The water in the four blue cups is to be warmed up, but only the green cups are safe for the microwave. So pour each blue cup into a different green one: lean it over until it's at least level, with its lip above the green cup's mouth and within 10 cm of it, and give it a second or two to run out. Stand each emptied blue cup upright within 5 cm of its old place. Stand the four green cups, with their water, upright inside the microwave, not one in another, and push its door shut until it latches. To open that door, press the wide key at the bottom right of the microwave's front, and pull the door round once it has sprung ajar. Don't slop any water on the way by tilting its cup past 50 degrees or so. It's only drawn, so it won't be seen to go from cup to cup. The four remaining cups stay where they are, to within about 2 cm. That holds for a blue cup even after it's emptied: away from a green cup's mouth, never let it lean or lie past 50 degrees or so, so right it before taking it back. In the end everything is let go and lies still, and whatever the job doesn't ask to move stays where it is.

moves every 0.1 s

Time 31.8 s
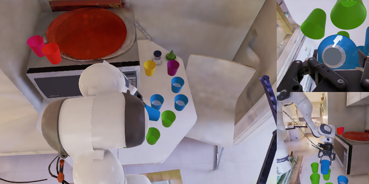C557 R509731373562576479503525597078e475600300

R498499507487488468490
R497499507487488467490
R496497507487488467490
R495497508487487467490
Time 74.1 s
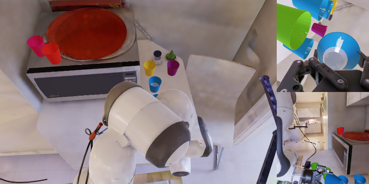C557 R543731384504523597467408523075e501604302

R506499509487511530490
R508499509487512531490
R508499509487512531490
R509499508486512531490
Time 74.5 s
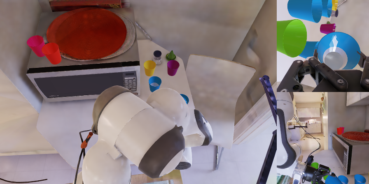C557 R545731385507536593500407536075e496601296

R508499508486512531490
R507499507486511531490
R506499506486510531490
R506498505486510531490
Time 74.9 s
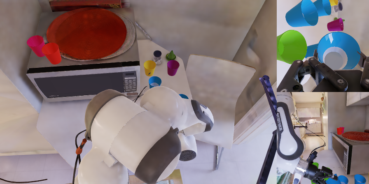C557 R547730385505549587534417545075e494599293

R509497506485510530490
R511497507485510530490
R515495513485511530490
R519495518485511530490
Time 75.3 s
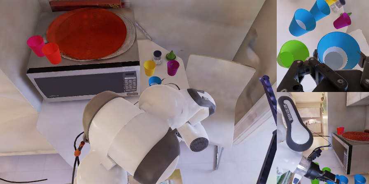C557 R549728386496559581563439548075e493599293

R518495542485511529490
R517496563485511527490
R515501582484510526490
R512506594484509525490
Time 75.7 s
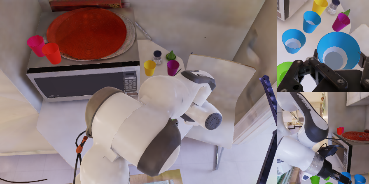C557 R552721398487564576580462546075e494600296

R511512598484509524490
R511515600485509523490
R510533588487507521490
R510549577489505518490
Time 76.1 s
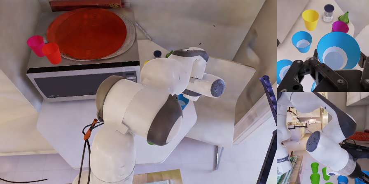C557 R554720426478568570592490539075e498609314

R509567553491503512490
R507577535493501508490
R505579522496499505490
R503574517498499504490
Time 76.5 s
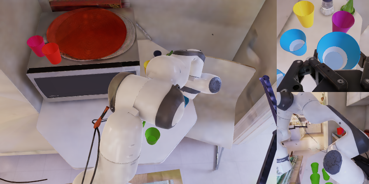C557 R555740434475572565593499536075e503621328

R503562514
R502551514
R501538514
R500528513502498500490
